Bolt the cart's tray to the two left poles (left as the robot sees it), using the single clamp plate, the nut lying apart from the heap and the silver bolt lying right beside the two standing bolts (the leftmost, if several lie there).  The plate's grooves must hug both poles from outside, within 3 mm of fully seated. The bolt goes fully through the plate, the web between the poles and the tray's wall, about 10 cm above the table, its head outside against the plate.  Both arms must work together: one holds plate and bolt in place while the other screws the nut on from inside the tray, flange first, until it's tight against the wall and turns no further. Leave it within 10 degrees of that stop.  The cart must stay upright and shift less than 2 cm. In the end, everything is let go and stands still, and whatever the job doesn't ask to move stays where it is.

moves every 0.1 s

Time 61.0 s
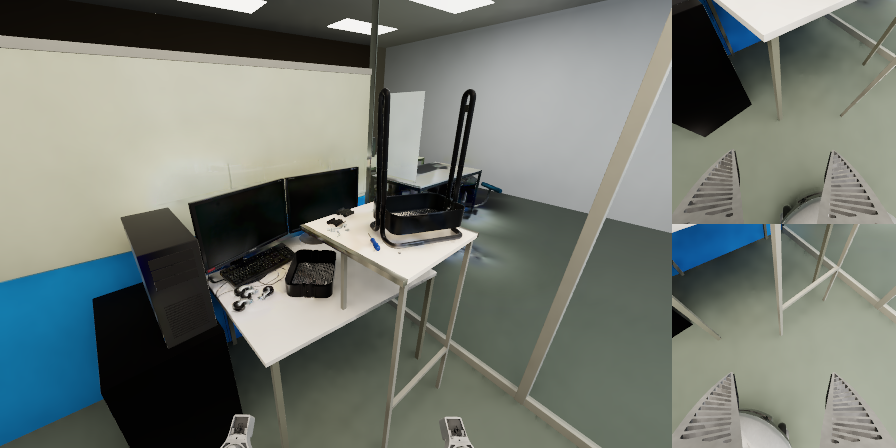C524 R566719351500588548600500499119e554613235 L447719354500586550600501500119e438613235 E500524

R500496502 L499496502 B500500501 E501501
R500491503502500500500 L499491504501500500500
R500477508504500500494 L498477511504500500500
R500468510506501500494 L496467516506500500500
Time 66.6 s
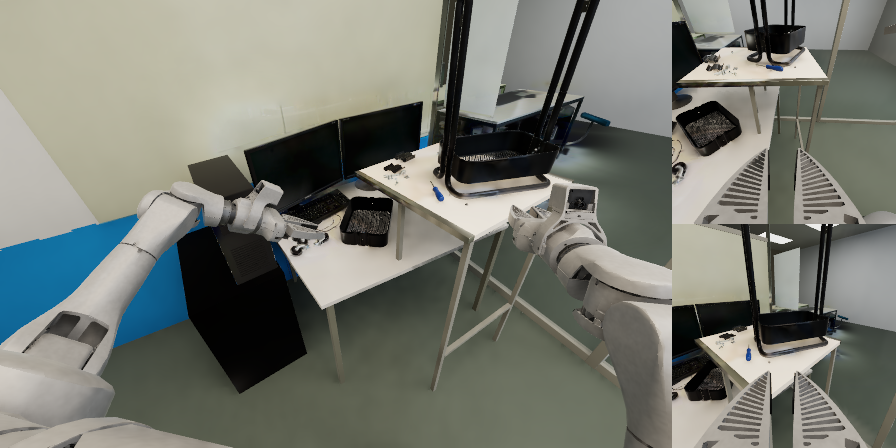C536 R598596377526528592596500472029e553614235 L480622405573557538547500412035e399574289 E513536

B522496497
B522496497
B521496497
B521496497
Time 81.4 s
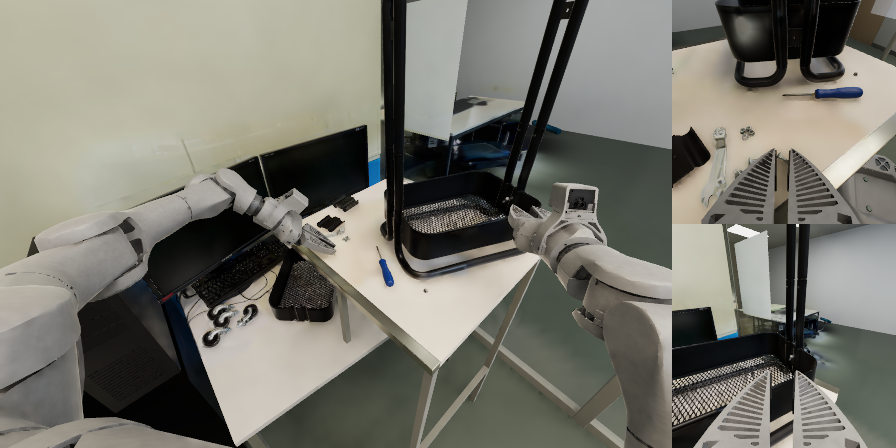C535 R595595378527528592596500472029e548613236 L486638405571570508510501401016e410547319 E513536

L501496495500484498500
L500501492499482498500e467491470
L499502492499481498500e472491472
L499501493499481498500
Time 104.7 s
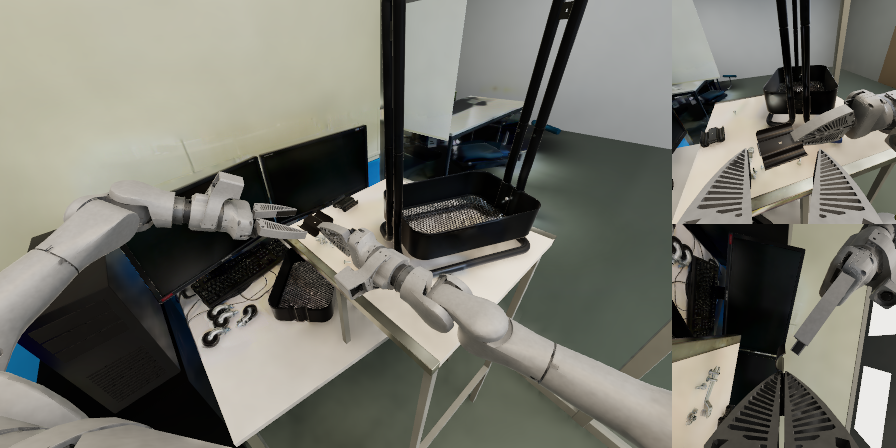C535 R480606391434500576486402487002e588605258 L467601391582545535535508407088e384558276 E513536

L477492487
L484497489
L493498494
L499500497
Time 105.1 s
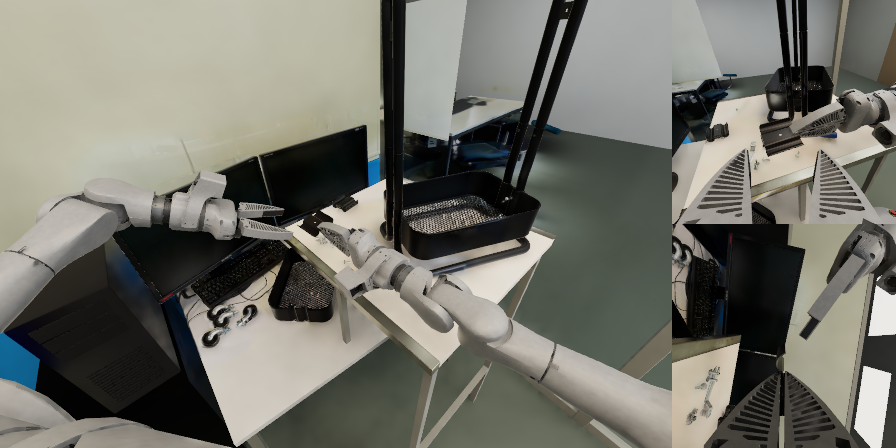C535 R480606391434500575486402487002e588605258 L461599388582545535535508407088e382556272 E513536

L501500498
hold
L501499499
L501499499
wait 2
R501499499499501502499
R502499499497502503499
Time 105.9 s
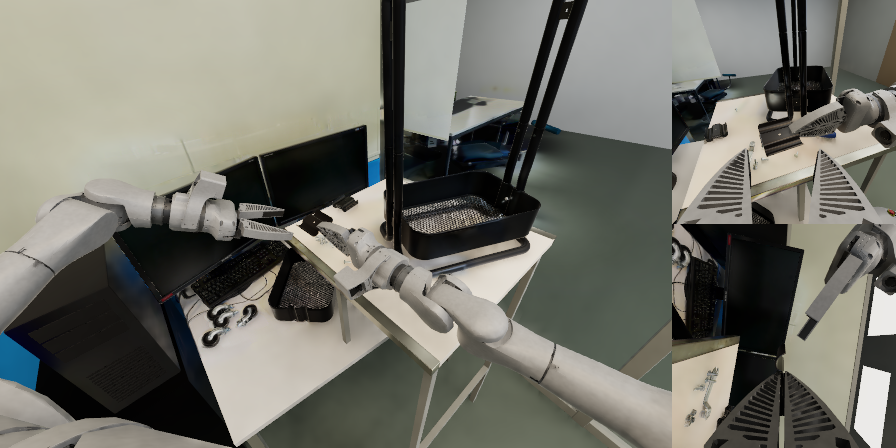C535 R480605390434499576487402488002e587605257 L461599388582545534535507407088e382556272 E513536

R506498498493505508499
R510497498490507513499
R513498495487509518499 L503502500500501500500
R515498494484511520499 L505506501500502499500e501497505
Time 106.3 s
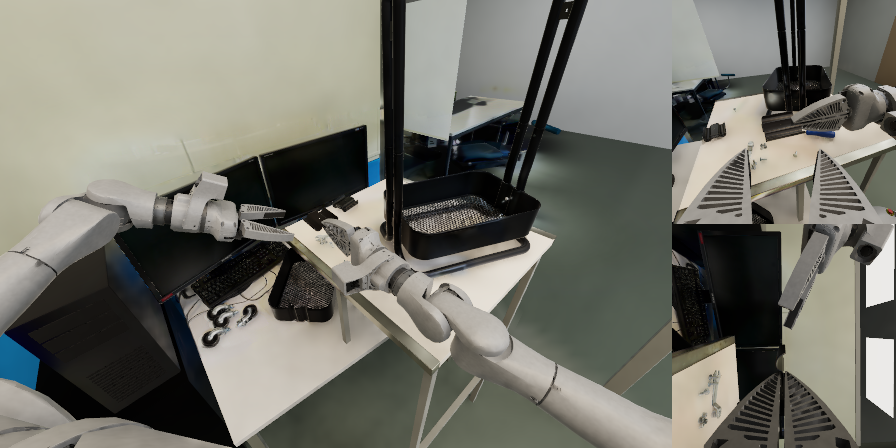C535 R484602389443498582507400502002e584609250 L462601387583545533534507406088e383556273 E513536

R515499491482511521499 L512513504500503497500
R516498491482510522499 L518519507501503496500
R517499491483510523499 L527523510501504494480
R517500490483510523499 L533530512501506493480
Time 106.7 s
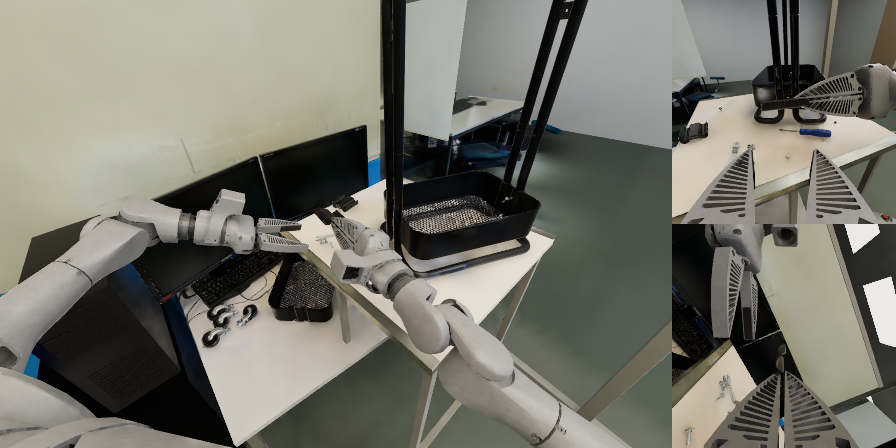C535 R490599386455502589539410521002e575613240 L471613388587541526528503404072e387562281 E513536

R517500490482509522499 L537529514501506493460
R518499490483509522499 L540525516502506493460e527525536
R519499490483509523499 L538525513501506493475e529519536
R519501489482509524499 L533523513501506494500
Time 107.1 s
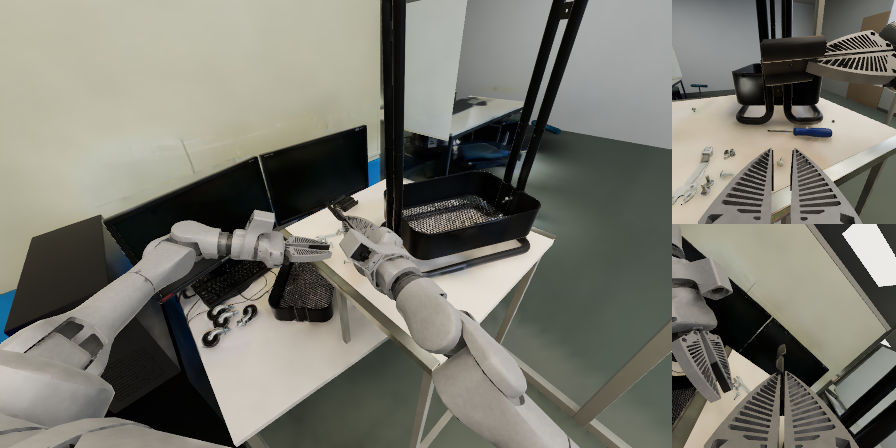C535 R497597383465510593568434532002e563615231 L486627391593533517519500402024e398572294 E513536

R520500488483508525499 L525518511502505496500
R520500487483508526499 L520515508501505497500
R521501486482508527499 L513512505501504498500
R521501486483508527499 L510507504501503499500
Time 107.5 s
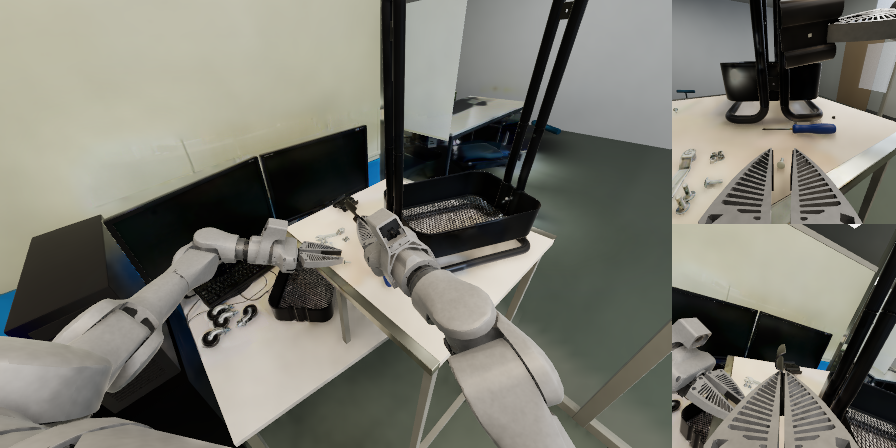C535 R506595378470519594590472534002e549613225 L493635392595530511512500401024e408575304 E513536

R517501488487507521499 L507505502e510492516
R511502490489505516499 L502501504
R507503493492503511499 L498499506501500500500
R505503495495502508499 L500500503e506494509
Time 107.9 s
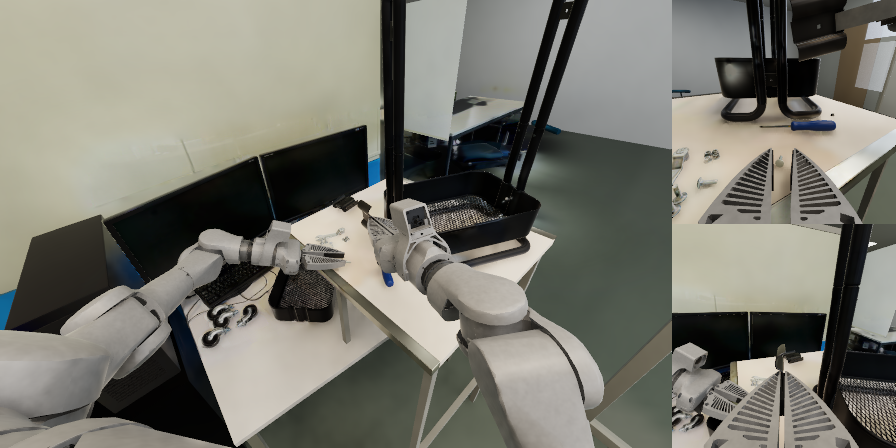C535 R511594375472525593595495530002e538611224 L494636392595530509510500400024e411573308 E513536

R503504496497501505499 L501498503
R502504497498500503499 L499498504
R500505498 L499499503
R499505498
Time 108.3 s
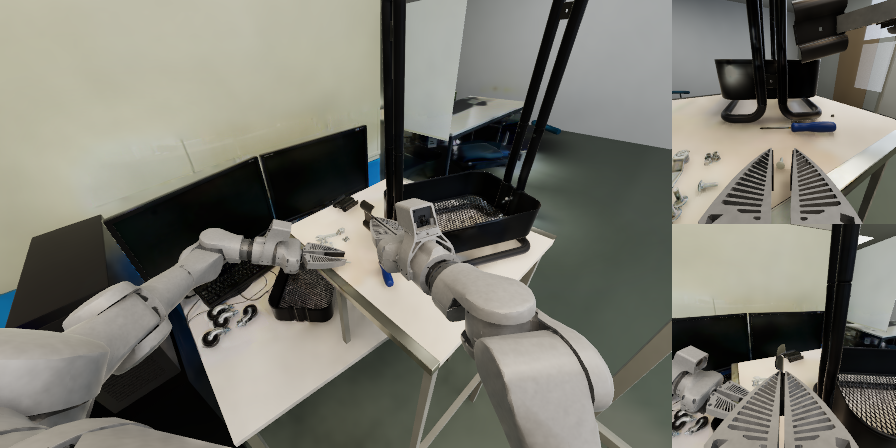C535 R512594375472525593596499529002e537610224 L494636393595530510510500400024e411572309 E513536

R499504498
R499504498
R499504499
R499503499
R500502499
hold
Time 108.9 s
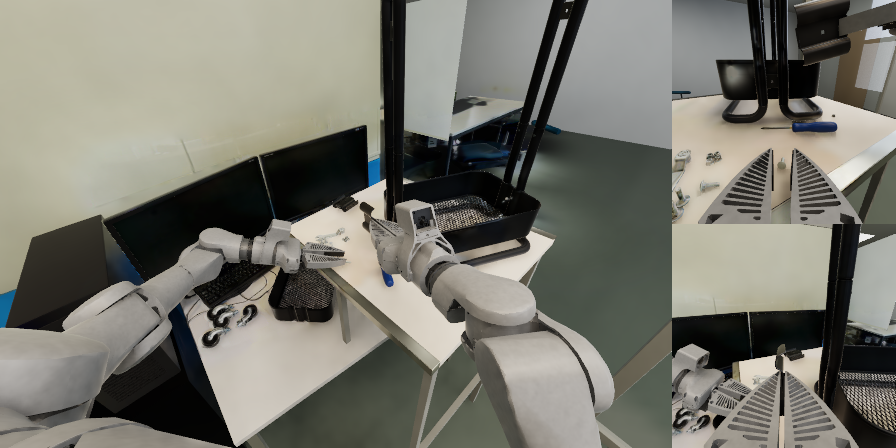C535 R512595374472526592596499530002e537610223 L494636393595530510510500401024e412572310 E513536

hold
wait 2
L501503500500501500500
L502505501500503499500
L501501503501503499496e523482527
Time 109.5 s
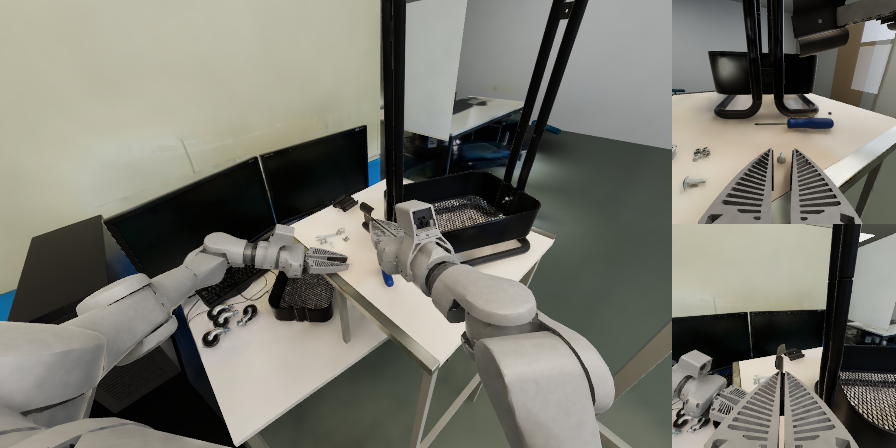C535 R512595374472526592596499530002e537610223 L496638391595529508509499400024e415571313 E513536

L500500500500500500500 B500500500
L500500500500500500500
L499493504
L498490502
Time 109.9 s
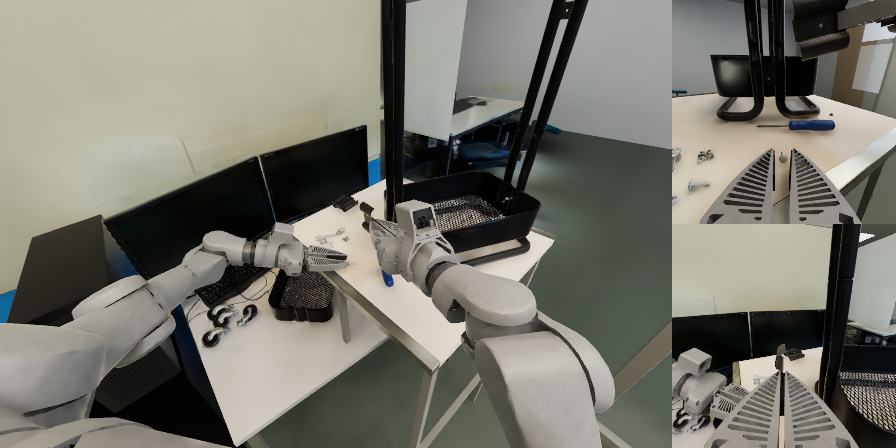C535 R512595374472526592596499530002e537610223 L496637392595529508509499400021e414571312 E513536

L499493500
L498498499
hold
hold
hold
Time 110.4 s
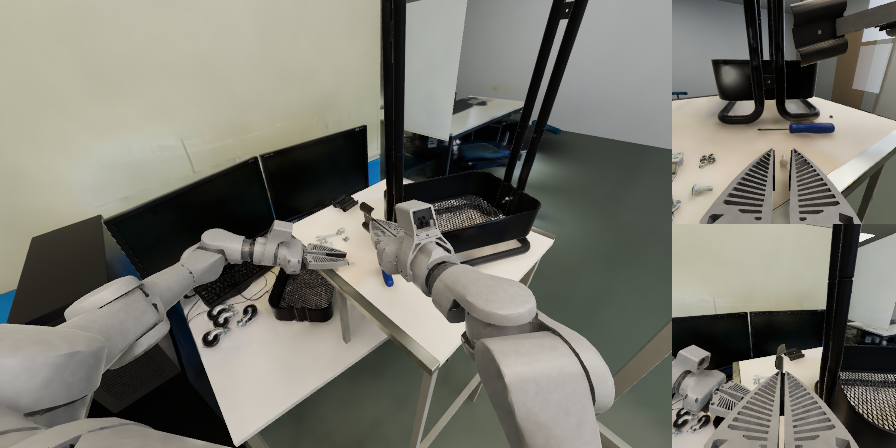C535 R512595374472526592596499530002e537610223 L495636392595529508509500400021e412570311 E513536

hold
hold
L501500500500499500500
L502500500500498500500
L501501499
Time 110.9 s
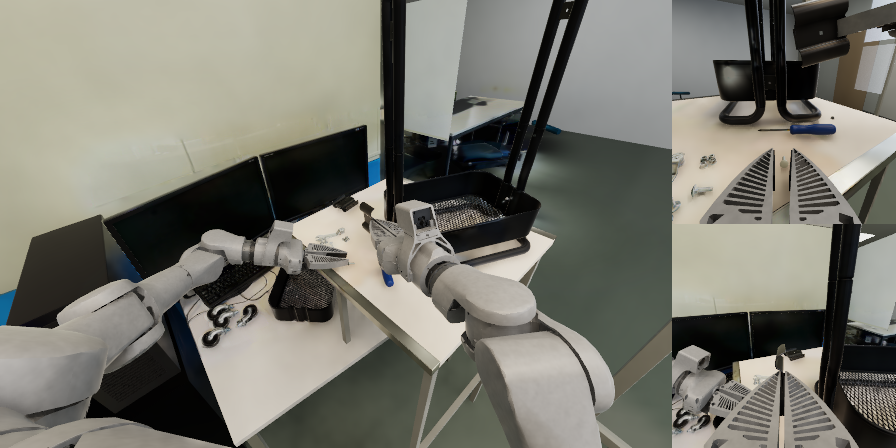C535 R512595374472526592596499530002e537610223 L496636392595529510510500401021e411571310 E513536

L502502499500498500500
L503501500
L501501499e494495498
L501500500501498501500e493493498
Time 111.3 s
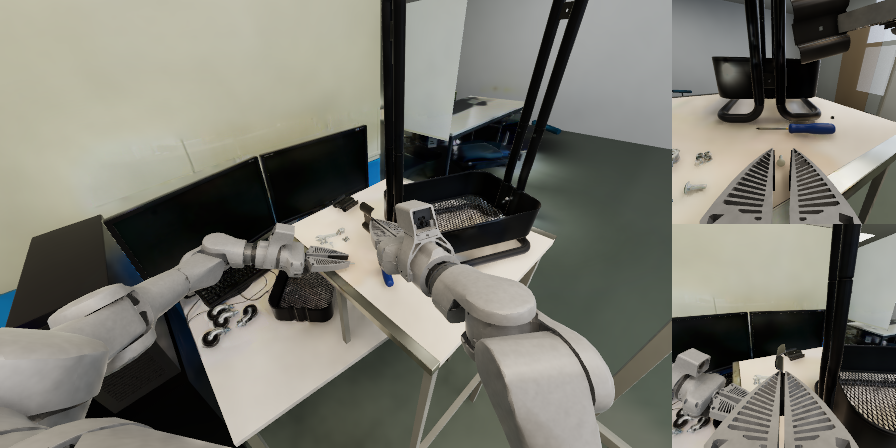C535 R512595374472526592596499530002e537610223 L497637391595529512512499401021e409570308 E513536

L502497503502497501500
L501497500
L500502498
hold
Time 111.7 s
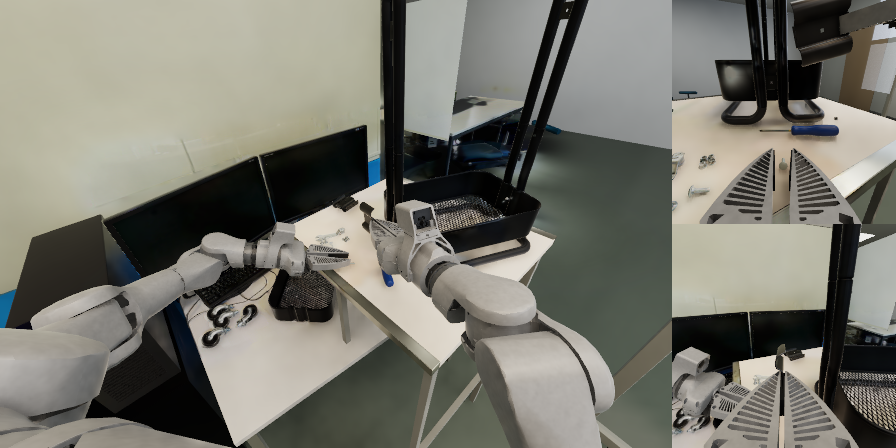C535 R512595374472526592596499530002e537610223 L497636392595529514514501401021e407569307 E513536

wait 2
L500502500
L501502500
L501503500
L501502500
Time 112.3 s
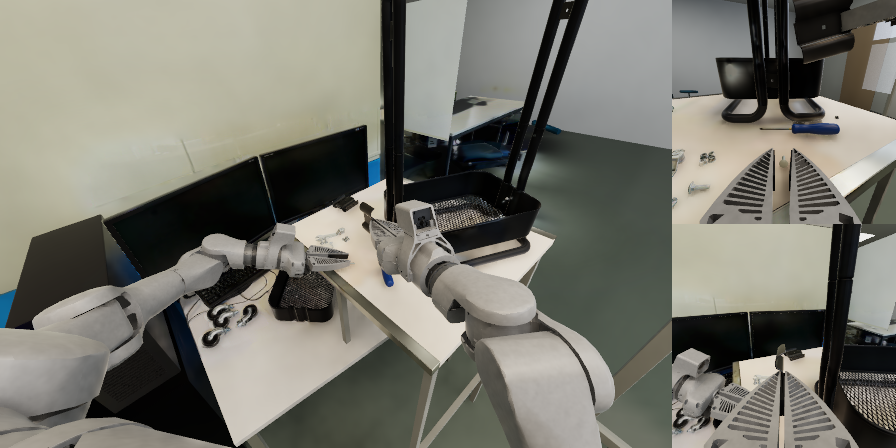C535 R512595374472526592596499530002e537610223 L497637392595529514515500401021e407569307 E513536

L501502500
L501502499
L501502499e499496501
L501502499
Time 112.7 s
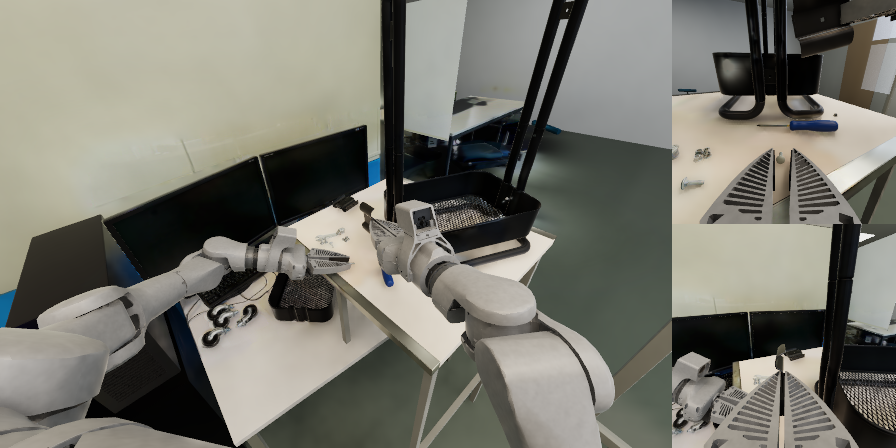C535 R512595374472526592596499530002e537610223 L497639391595529513514499401021e408570308 E513536

L500498503
L500499502
hold
L501500501
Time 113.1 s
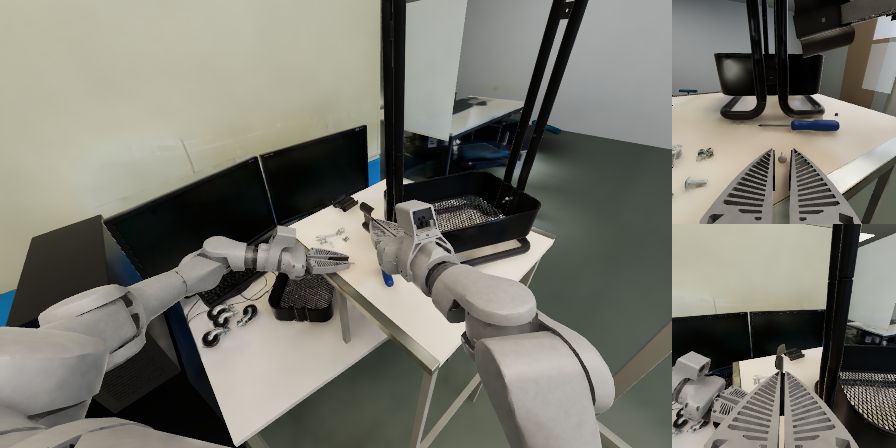C535 R512595374472526592596499530002e537610223 L497639392595529514515500401021e408569308 E513536

L501501501
hold
Le499496502
Le498495501
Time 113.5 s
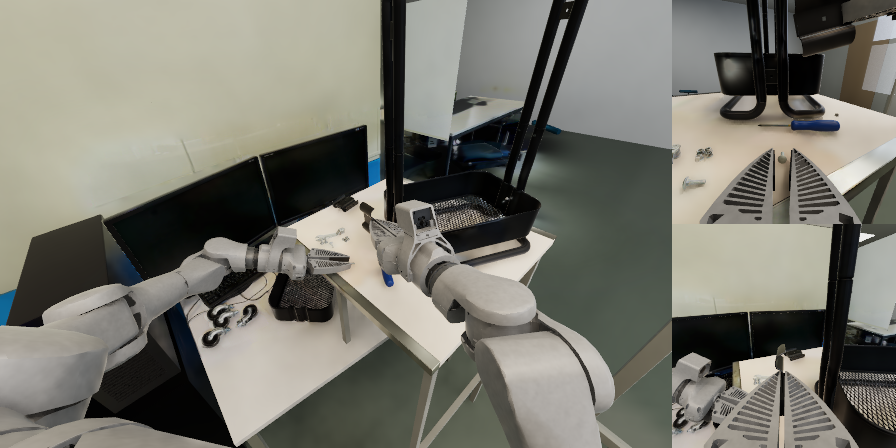C535 R512595374472526592596499530002e537610223 L497639391595529514515500401021e409570309 E513536

hold
hold
hold
hold
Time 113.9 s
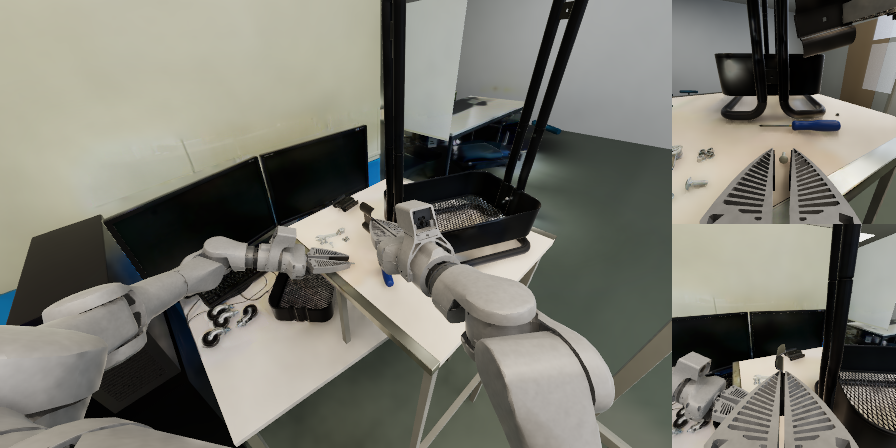C535 R512595374472526592596499530002e537610223 L497639392595529514515500401021e409569309 E513536

L500501499
L500501500
hold
hold
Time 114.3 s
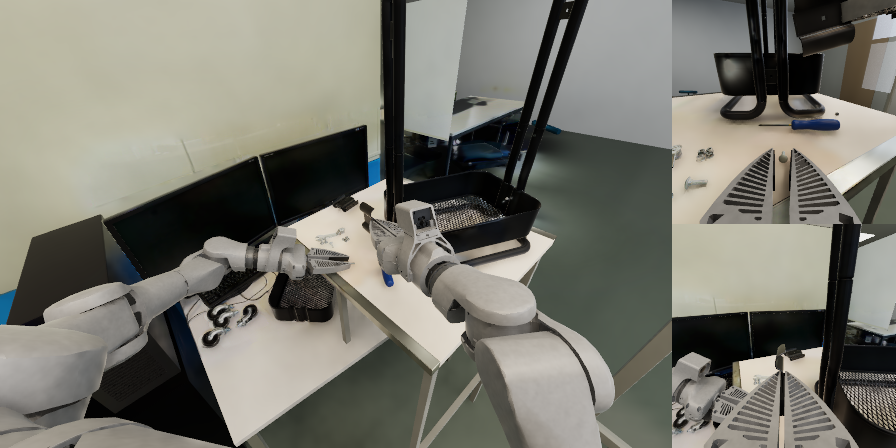C535 R512595374472526592596499530002e537610223 L497639392595529514514501401021e409569309 E513536

hold
hold
L500500500499499500487
L500500500499499500487
hold
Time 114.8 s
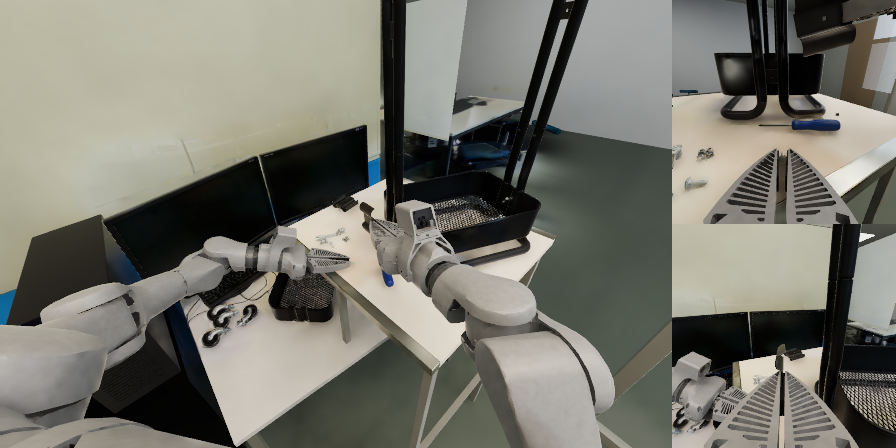C535 R512595374472526592596499530002e537610223 L497639392595529514515500401010e409569309 E513536

hold
hold
hold
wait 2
L500499500
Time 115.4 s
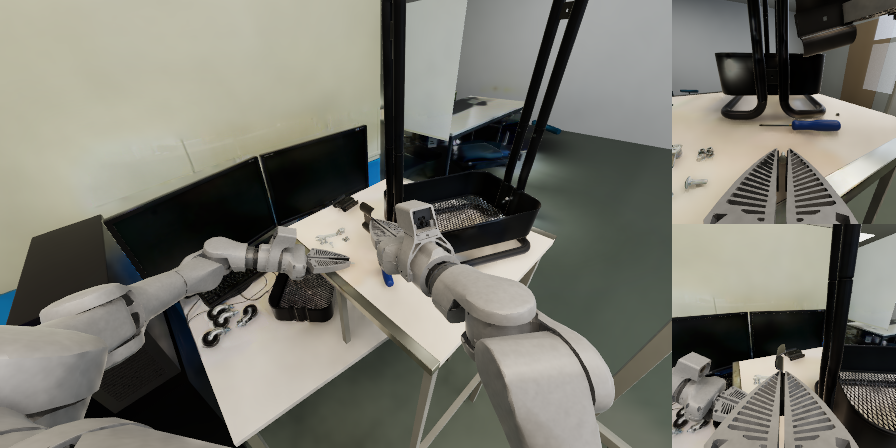C535 R512595374472526592596499530002e537610223 L497639392595529514515500401010e408569309 E513536

L500498500
L500494500
L501491501
L501484501501499499500
